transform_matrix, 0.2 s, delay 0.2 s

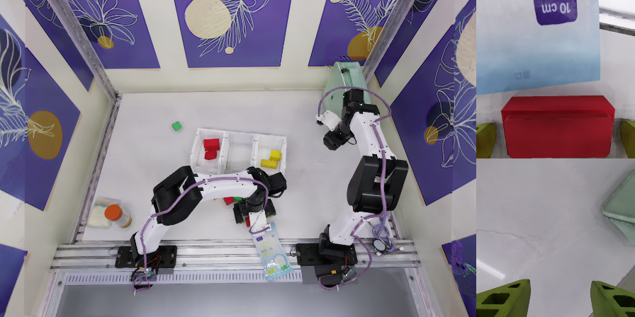R 382 -372 135, 29 -5 -96, 63 -75 23, 40. L 127 -66 15, -17 -3 -99, -20 98 1, 86. Camera -164 -11 946, 50 0 -86, -1 -100 -1
right matrix: 0.725 0.626 0.287 0.382 0.663 -0.747 -0.048 -0.372 0.185 0.225 -0.957 0.135; gripper: 0.040
left matrix: -0.964 -0.205 -0.167 0.127 -0.203 0.979 -0.029 -0.066 0.169 0.005 -0.986 0.015; gripper: 0.086

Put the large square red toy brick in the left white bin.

right matrix: 0.725 0.626 0.289 0.382 0.664 -0.747 -0.048 -0.372 0.185 0.226 -0.956 0.135
left matrix: -0.964 -0.203 -0.169 0.125 -0.203 0.979 -0.018 -0.062 0.169 0.017 -0.985 0.035; gripper: 0.050
